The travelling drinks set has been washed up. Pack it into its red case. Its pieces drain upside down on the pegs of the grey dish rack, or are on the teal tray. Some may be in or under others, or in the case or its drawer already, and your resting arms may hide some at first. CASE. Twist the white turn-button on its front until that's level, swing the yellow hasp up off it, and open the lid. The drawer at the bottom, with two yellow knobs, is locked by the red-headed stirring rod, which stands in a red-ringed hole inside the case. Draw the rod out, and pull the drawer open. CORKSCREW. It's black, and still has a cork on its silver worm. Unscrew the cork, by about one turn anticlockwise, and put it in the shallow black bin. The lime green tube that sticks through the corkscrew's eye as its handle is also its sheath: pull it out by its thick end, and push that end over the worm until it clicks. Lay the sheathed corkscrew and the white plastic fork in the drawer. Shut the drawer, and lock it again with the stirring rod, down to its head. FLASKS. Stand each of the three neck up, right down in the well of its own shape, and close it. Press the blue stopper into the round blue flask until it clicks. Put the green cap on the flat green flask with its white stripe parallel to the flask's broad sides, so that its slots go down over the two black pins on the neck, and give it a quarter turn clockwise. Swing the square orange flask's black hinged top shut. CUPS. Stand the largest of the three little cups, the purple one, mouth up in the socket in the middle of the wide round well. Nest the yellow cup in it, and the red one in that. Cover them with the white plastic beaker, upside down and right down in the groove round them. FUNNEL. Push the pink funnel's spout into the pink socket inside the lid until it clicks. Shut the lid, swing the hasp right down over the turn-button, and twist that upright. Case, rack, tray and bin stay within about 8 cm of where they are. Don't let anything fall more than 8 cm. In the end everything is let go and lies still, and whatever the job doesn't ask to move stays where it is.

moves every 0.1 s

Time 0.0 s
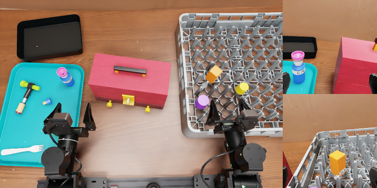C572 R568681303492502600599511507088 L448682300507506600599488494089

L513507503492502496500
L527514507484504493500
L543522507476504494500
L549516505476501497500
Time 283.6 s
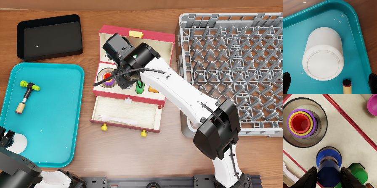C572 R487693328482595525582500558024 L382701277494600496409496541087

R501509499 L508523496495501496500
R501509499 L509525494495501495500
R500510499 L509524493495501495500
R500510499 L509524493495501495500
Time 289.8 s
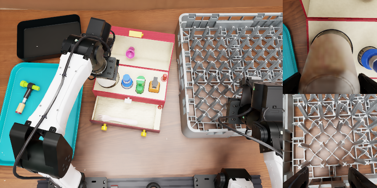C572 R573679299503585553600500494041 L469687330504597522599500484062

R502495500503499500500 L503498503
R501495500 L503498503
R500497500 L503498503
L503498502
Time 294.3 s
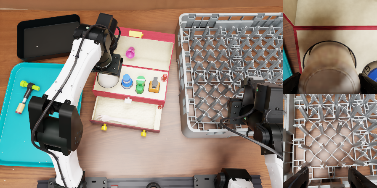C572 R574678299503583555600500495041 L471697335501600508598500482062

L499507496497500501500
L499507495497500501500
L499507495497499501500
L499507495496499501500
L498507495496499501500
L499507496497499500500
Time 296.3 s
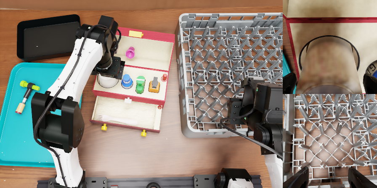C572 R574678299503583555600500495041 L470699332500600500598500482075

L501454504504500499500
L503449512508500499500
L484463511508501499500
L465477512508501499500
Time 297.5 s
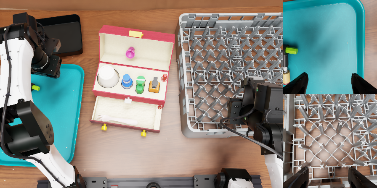C572 R574678299503583555600500495041 L420694331499600504598502481048

L437542473492512499500
L439540469493513499500
L441534464495513499500
L442531461497513499500
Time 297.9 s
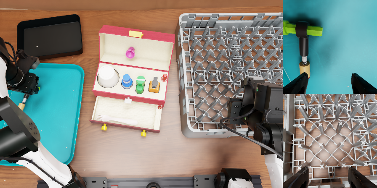C572 R574678299503583555600500495041 L398705319501600499597499476048

L450530461497512499500
L459530464497512498500
L474529480498510499500
L484529494500509501500
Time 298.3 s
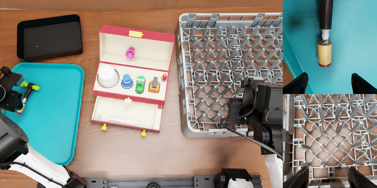C572 R574678299503583555600500495041 L385712309502600499596498471048

L494522501500507501500
L498514500499505500500
L498509500498503500500
L498508501
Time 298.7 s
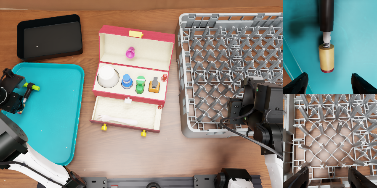C572 R574678299503583555600500495041 L384715309502600499595498468048

L498508501
L498508501
L498506501
L498503501
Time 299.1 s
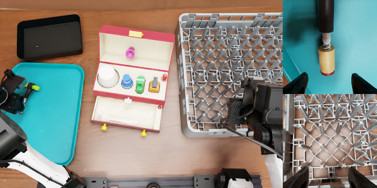C572 R574678299503583555600500495041 L384717309502600498594497467048

L499501501
hold
hold
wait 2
L499502501
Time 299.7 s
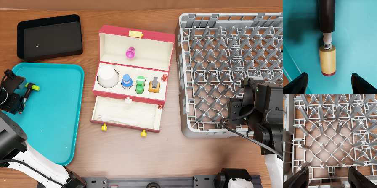C572 R574678299503583555600500495041 L384717309501600497594498467048

L499505501
L499506501
L499508499
L500509498
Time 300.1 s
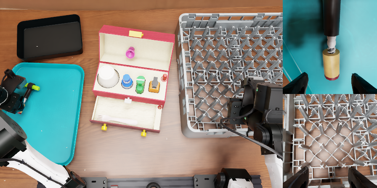C572 R574678299503583555600500495041 L383719310501600499594499466048

L500508497
L501509496
L501510496
L501509495
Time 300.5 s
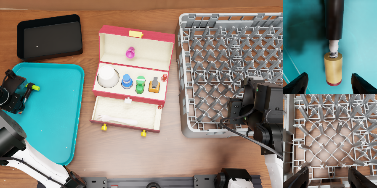C572 R574678299503583555600500495041 L383721310500600499594499466048

L502510495
L502510495
L502509495
L502510495
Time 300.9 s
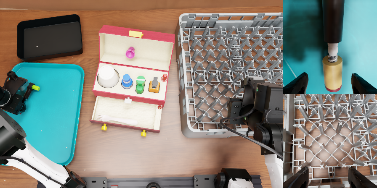C572 R574678299503583555600500495041 L383723310500600499594499466048

L501510496
L502509495
L502510495
L502510495
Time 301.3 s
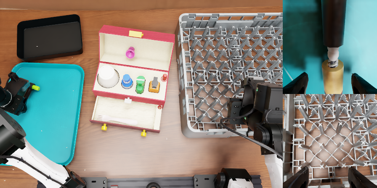C572 R574678299503583555600500495041 L383725310500600499594499466048

L502509495
L502507495
L501504496
L501503496
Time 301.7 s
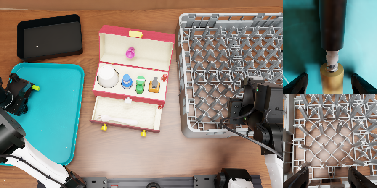C572 R574678299503583555600500495041 L383727310501600498594499466048

L501503496
L501503496
L501502496
L501502497
L501502497
L501502497
L500501497500499499469
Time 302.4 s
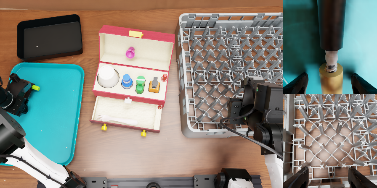C572 R574678299503583555600500495041 L383727309502600498594498466040

L501501497500499499469
L499501498500499500484
L498501499500499501494
L498501499500500501494
L498501499500499501494
L498501499500499501504
L498501499
L498501499
L498501499
L498501499
L498501499
L498501499
L498501499
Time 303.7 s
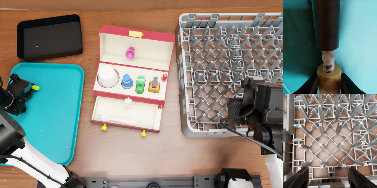C572 R574678299503583555600500495041 L384727309503600499594497466022

R484496500502504507513 L494481503502500503500
R468492499504507514513 L490461507504500505500
R448481495506513525507 L491440507504499505500
R439472492507518533500 L489421510506500506500
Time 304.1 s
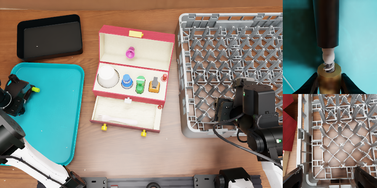C572 R561675298491581559599515494054 L384722307505600494594493467022

R437468484503522541500 L508418527511509506500
R439469477498524546500 L528424541514518504500
R443472468490524549500 L553438547515528499500
R446475462485524550500 L571448551516535496500
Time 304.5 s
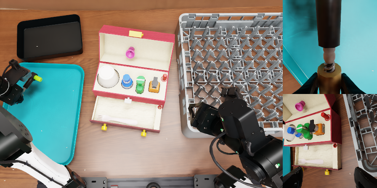C572 R538665289464571560581555482055 L393706315504600499587496450022

R455479463480523546500 L578451544516537494500
R463483467477522543500 L580448538517538493500
R474501485481518528500 L581445532518538492500
R479519499486512515500 L582442529520538492500
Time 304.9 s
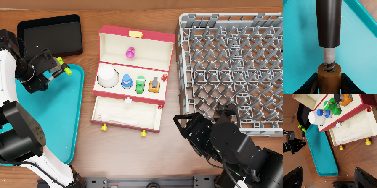C572 R525658280444561556548579462055 L418698324513599503561495421022

R489526504490507504500 L584441522520539491500
R496527501492504498500 L586440516520539490500
R499517499496502498500 L587439508520539490500
R500513499497501498500 L587438501520538489500
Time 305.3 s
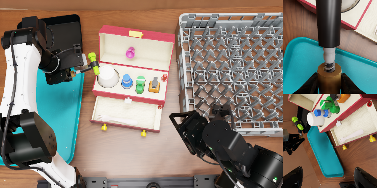C572 R523662281445563555544578455055 L443687327523597507524501403022

R500514498498500497500 L586438492520538488500
R500514498498500497500 L585438485520539486500
R500511499499500497500 L586447476515540485500
R501506500 L586456470512541484500
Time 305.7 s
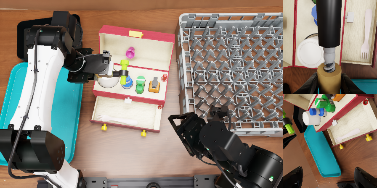C572 R523665280445565553545576454055 L468677321536593504485510402022

R501503501 L585480466502540483500
R501502501 L581500463494539484500
L575516456486537485500
L570527451481535487500
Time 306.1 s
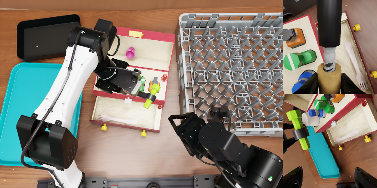C572 R523665280446565554546576454055 L492682309542588477447503415022

L554520457484528488500
L540512464487521489500
L525500478493512490500
L515493487496506492500
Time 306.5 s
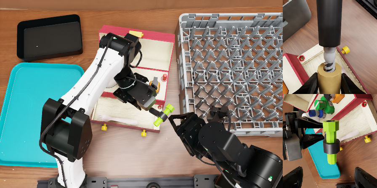C572 R523665281447565554546576454055 L502690300539582458430497428022

L511490491498502494500
L510490493498501495500
L509490493497501495500
L509489493498501495500
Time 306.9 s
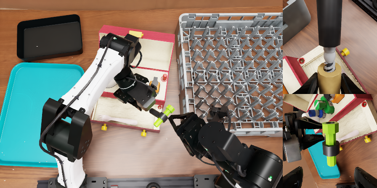C572 R523665281447565554546576454055 L502689299541580457430497429022

L508491495499501496500
L507492497500500497500
L504493499
L502495501
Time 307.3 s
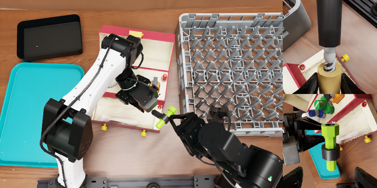C572 R523665281447565554546576454055 L504688298542578455429498429022

L500495502
L500496502
L500496502
L500497502
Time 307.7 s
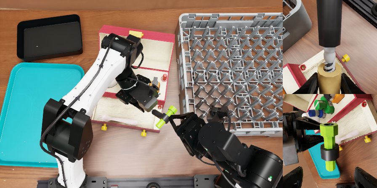C572 R523665281447565554546576454055 L504688298543578455429498429022

L500498501
hold
hold
hold
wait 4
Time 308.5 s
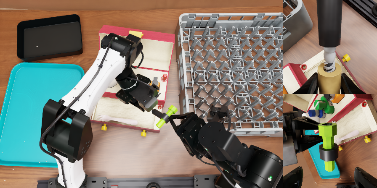C572 R523665281447565554546576454055 L504687298543579456430499429022

hold
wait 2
R499501503501499500500
R498503505502498500500
R498505504501497500500
